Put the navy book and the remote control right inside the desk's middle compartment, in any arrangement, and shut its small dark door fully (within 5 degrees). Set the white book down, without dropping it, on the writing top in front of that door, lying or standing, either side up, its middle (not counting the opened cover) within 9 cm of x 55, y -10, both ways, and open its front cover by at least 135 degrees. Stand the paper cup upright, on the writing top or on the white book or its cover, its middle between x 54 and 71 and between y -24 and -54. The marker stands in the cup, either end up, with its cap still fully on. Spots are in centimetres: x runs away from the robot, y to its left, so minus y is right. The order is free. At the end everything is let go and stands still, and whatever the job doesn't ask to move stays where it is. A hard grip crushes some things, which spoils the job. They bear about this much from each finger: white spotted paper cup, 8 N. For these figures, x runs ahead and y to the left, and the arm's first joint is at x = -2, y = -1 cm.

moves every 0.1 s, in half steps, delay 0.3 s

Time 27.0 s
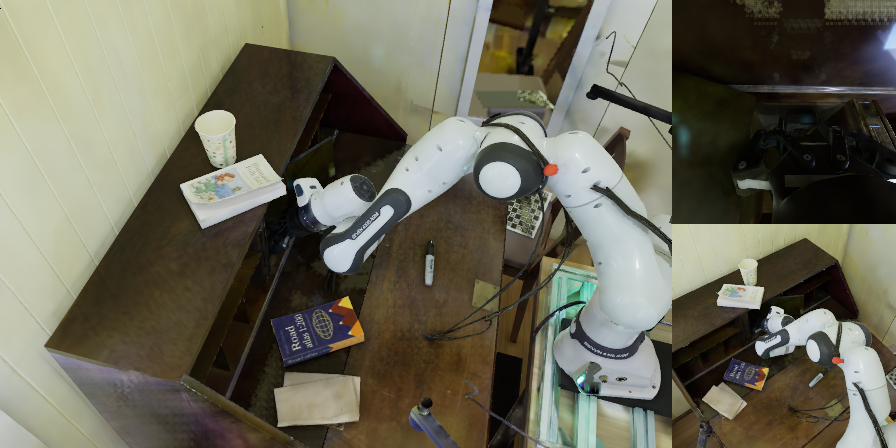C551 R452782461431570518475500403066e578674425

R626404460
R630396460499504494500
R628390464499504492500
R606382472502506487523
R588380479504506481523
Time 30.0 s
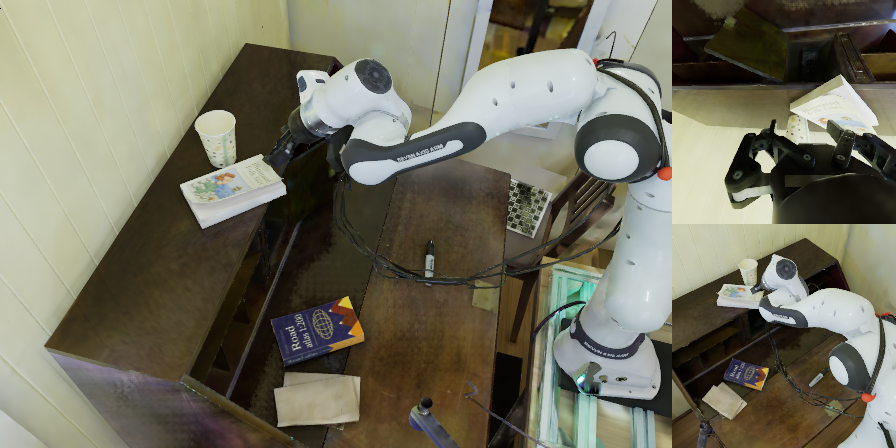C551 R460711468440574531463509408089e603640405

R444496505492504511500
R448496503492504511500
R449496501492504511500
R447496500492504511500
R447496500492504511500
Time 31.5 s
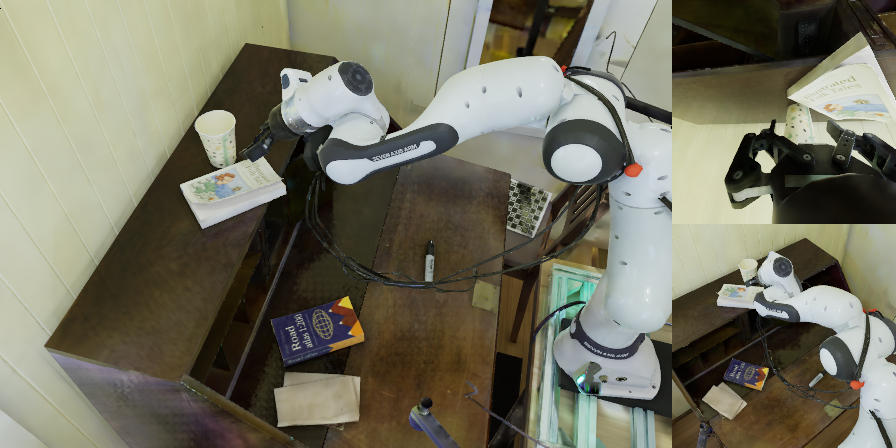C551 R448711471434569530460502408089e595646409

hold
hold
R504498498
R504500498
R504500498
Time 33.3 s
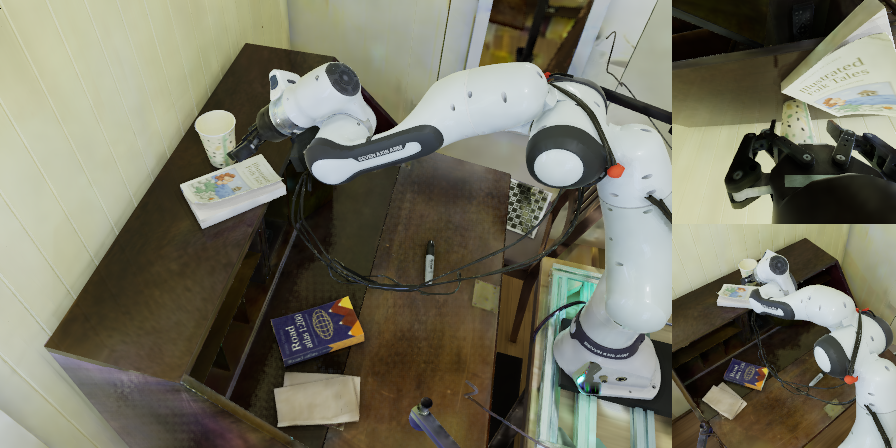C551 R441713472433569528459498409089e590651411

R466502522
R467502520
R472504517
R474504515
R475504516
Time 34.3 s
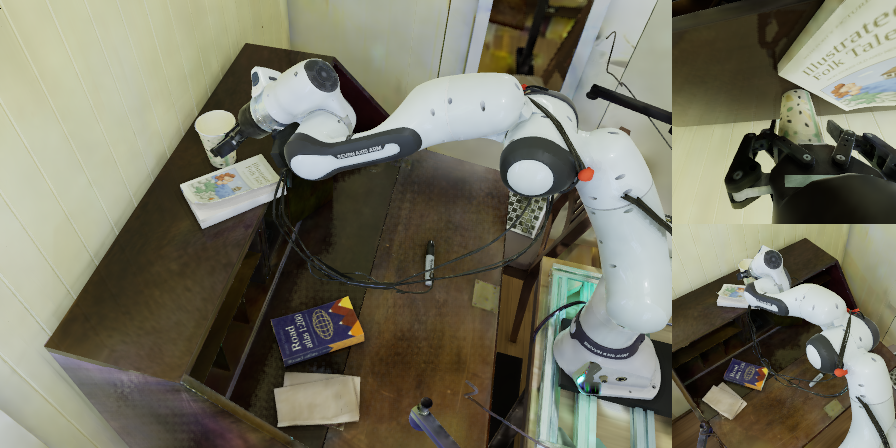C551 R432713475433569528459497409089e582660415

R492504511
R493504510
R493504510
R494504508504498498493
R495504506504498498493
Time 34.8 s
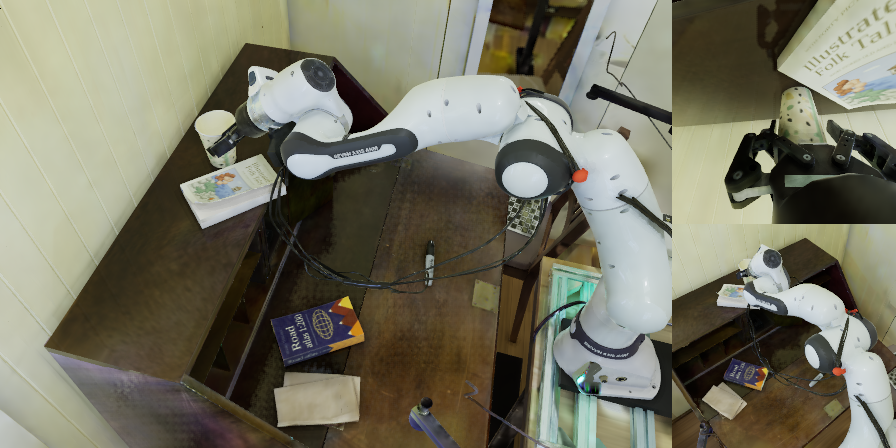C551 R430713476433569528459497409089e581662415

R499502504504498498494
hold
hold
hold
hold
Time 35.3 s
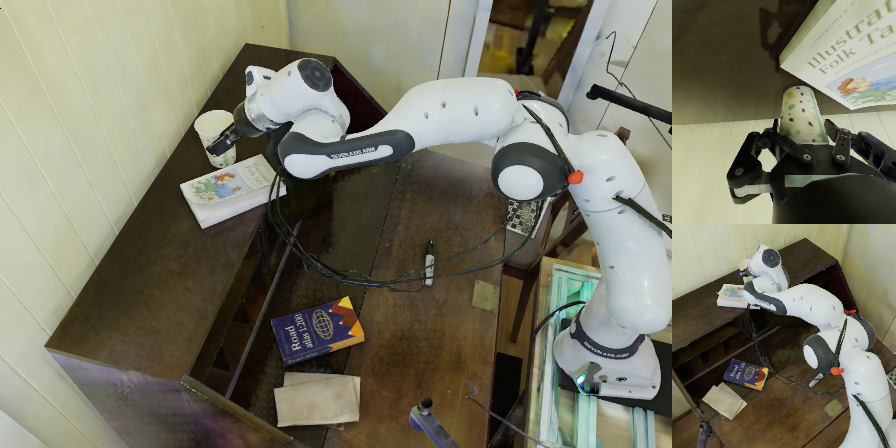C551 R429714477433569529459499409082e580663415

hold
hold
hold
hold
hold
hold
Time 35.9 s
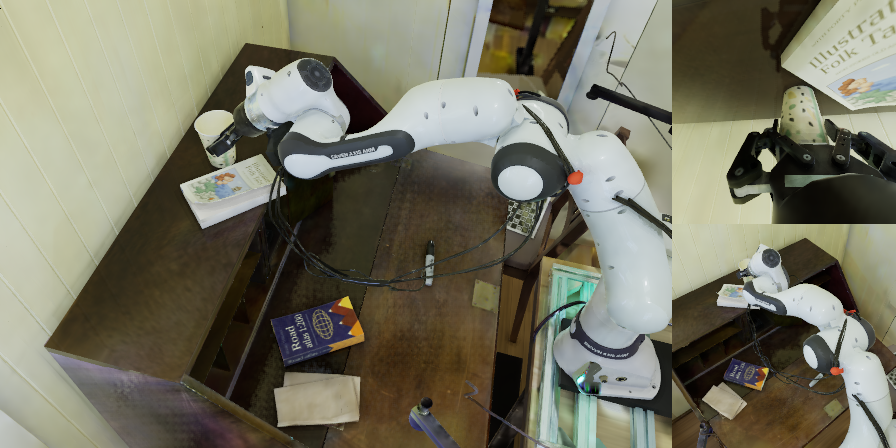C551 R429714477433569529460500408082e580663415

hold
R500482500
R499462502
R499444502
R497430500
R500426497
R502426497
R518440499499502502500
R533454502
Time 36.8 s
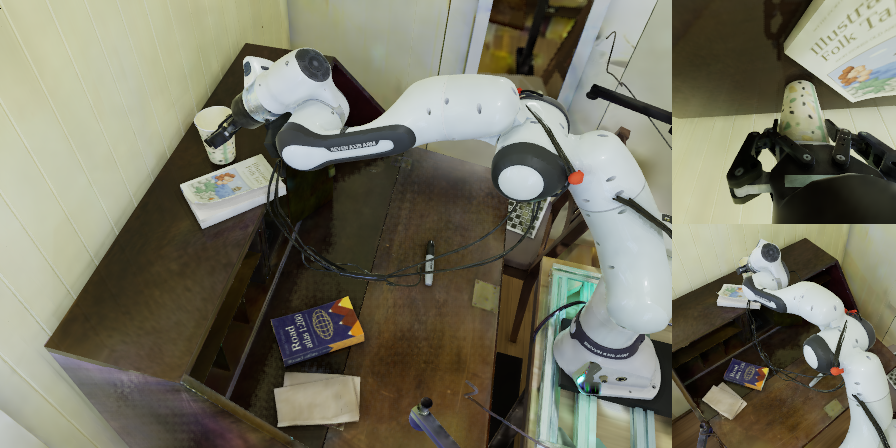C551 R429708478434569530459500409082e580662415

R561474509497506500500
R586490515497508500500
R588498513497508500500
R597498511496510502500
R602500507495510504500
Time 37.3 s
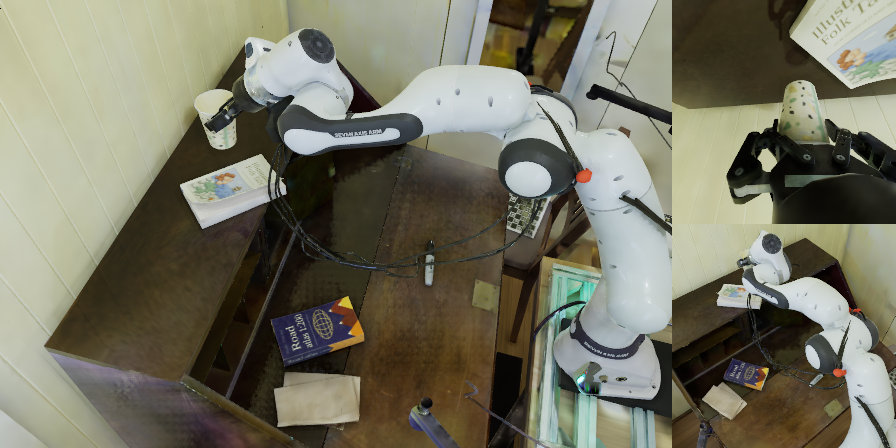C551 R432699480434568532458501409082e583659414

R611500506495512504500
R588498499495508506500
R592498497495510506500
R596498499495510506500
R606500502495512506500
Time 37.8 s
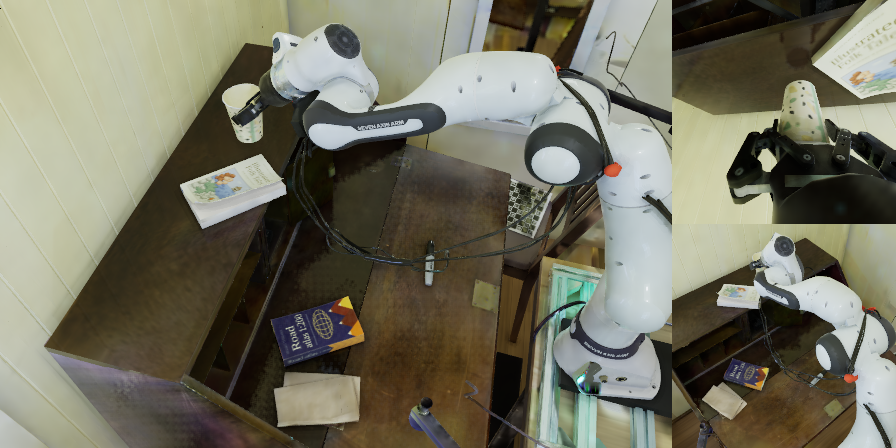C551 R447699486438570536453503412082e592650412

R588498499495510506500
R591498499495510506500
R594496498496510509500
R602498504496510509500
R586496499497508508500
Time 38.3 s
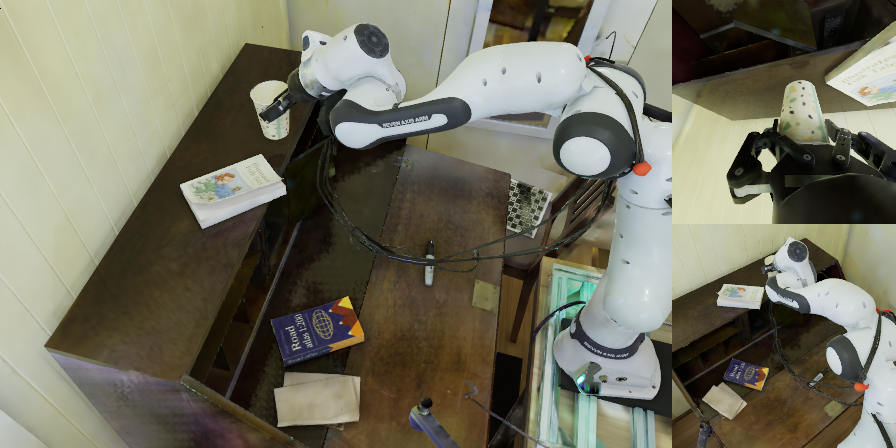C551 R461700490440570539448503415082e601643409

R590496500498508506500
R592496501500508507500
R600496503500508507500
R583496500500506507500
R586500502501506506500
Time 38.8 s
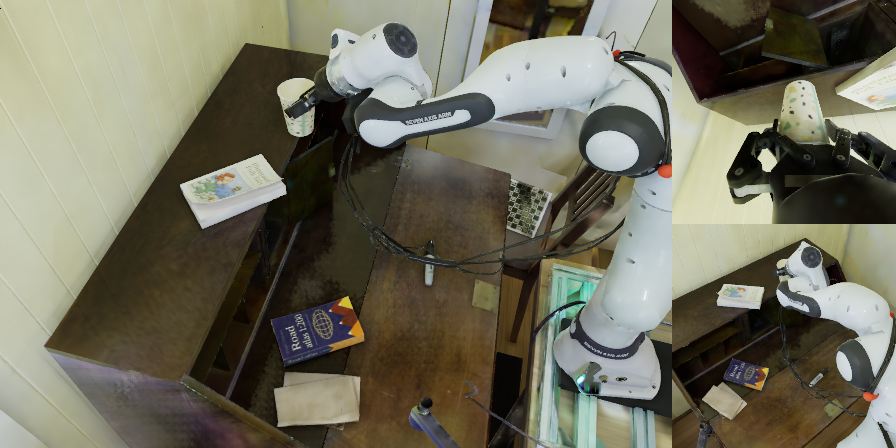C551 R476701493442570541443501418082e609638406

R588504506501506506500
R593508510501508506500
R592520517501508506500
R590532520502510507500
R578536519502508507500
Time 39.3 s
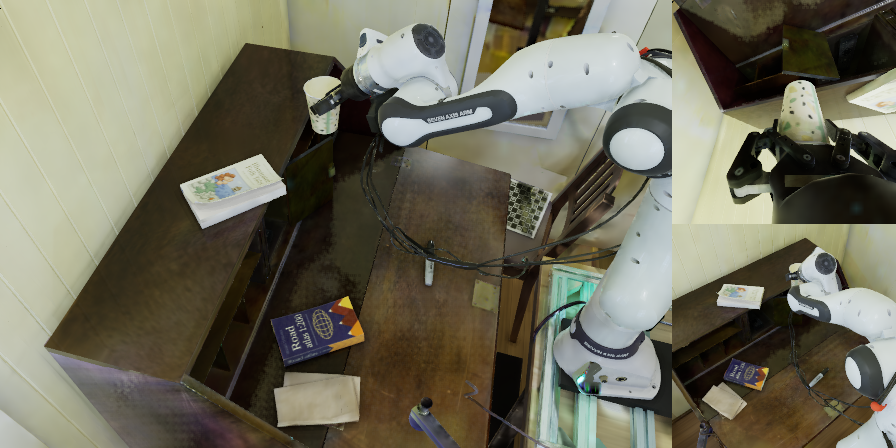C551 R491702497444570544438501421082e616634403

R568546523504508505500
R560554527504508505500
R551554529504508505500
R539564535504506505500
R530570540504506505500
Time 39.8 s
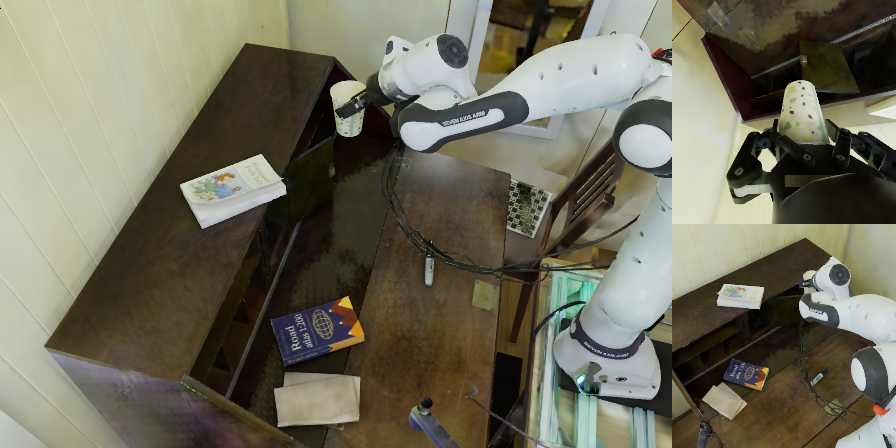C551 R505710503447570548433500426082e620633402

R523576545504506505500
R513556535504506505500
R511558536505506506500
R511558538505506506500
R513566545505508506500
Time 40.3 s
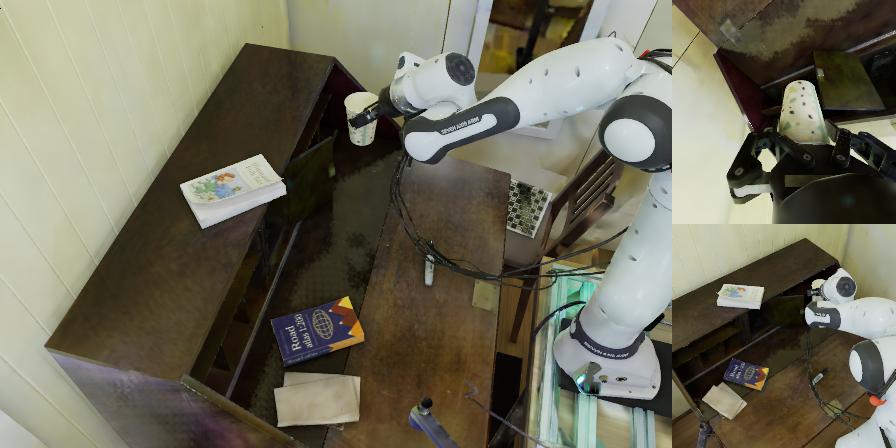C551 R512724510450571550430500429082e617635406

R511552538504506505500
R509556542504506505500
R505558544505506506500
R504560548505506506500
R500568550505506506500
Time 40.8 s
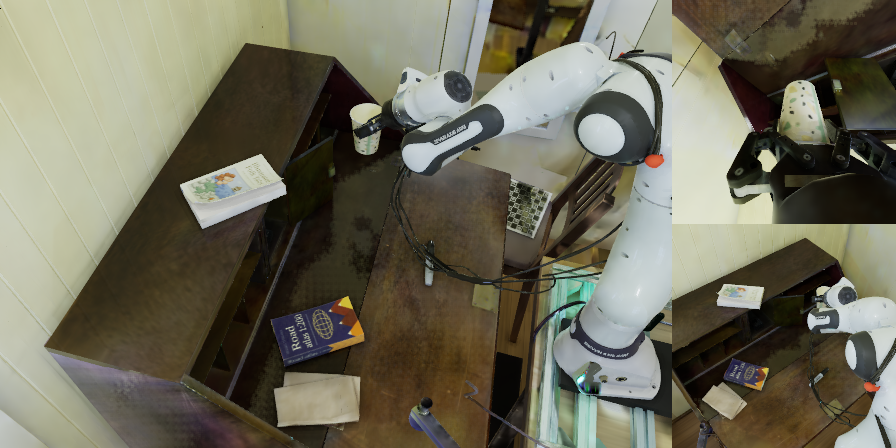C551 R516737516452571552427500432082e612639413

R494566548505504506500
R489550542505504506500
R485542536505502506500
R483532530505502506500
R484526528505500506500
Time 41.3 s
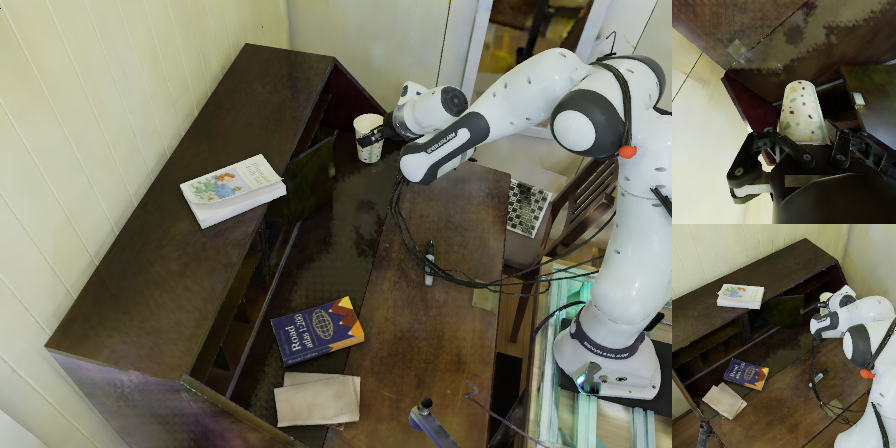C551 R518751522454571553425500434082e607645421

R486522525505500506500
R489510522507500508500
R488506519507500508500
R490506517506500505500
R489506514506500505500
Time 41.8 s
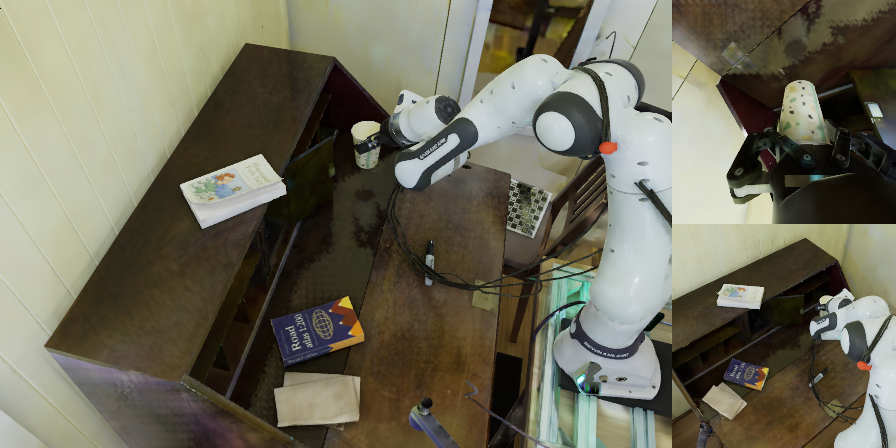C551 R517759526454571553424500435082e603650427

R489506514506500505500
R491508516506500505500
R491504516506500505500
R492500514506500505500
R493494512506500505500
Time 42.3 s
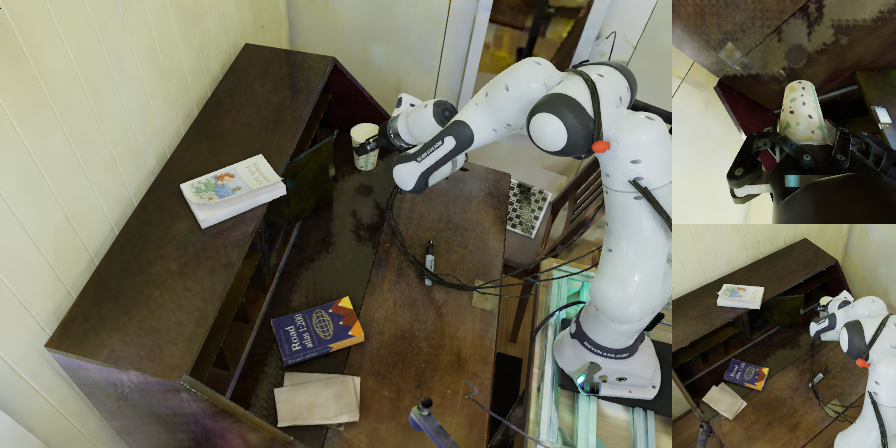C551 R516762527454571553424500435082e602653429

R494492511506500505500
R496490509506500505500
R497492508504500505500
R499496504
hold
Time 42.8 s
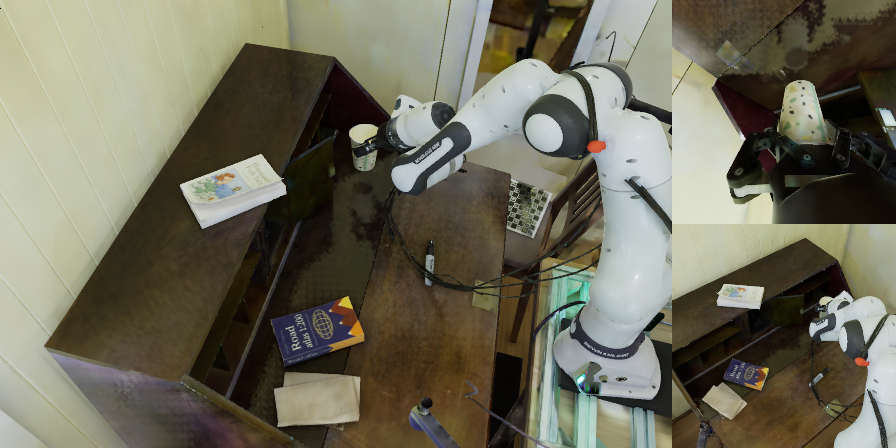C551 R516763528453570554424500435082e601654430

hold
hold
hold
hold
hold
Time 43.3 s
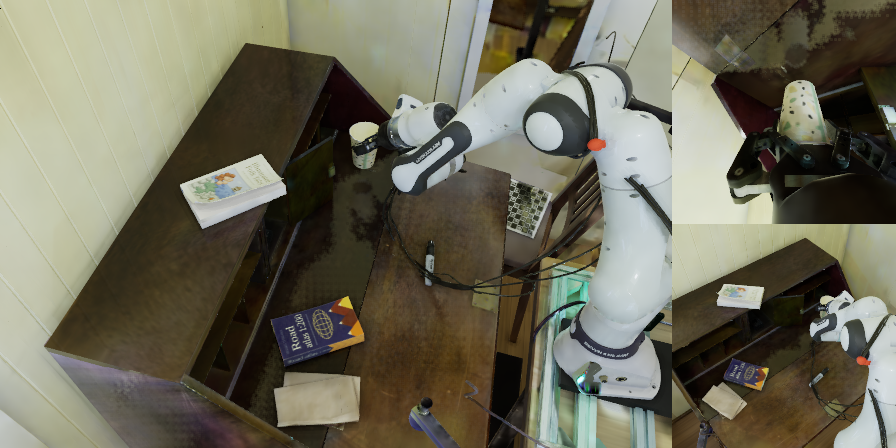C551 R516762529452568555424499435082e601655431

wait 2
R500514500
R500528500
R500540500
R499546502
R496536502
R496530502
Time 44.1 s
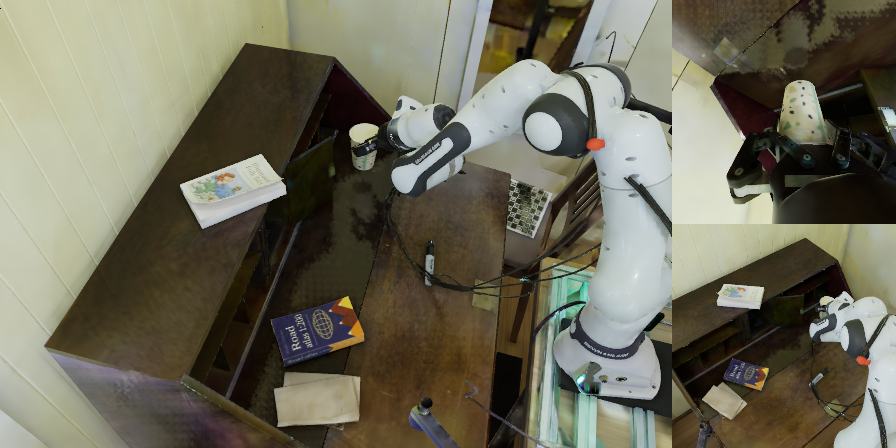C551 R516764529452569555424499435082e601656432

R496524502
R496518502
R496518502
R497518500
R497514500
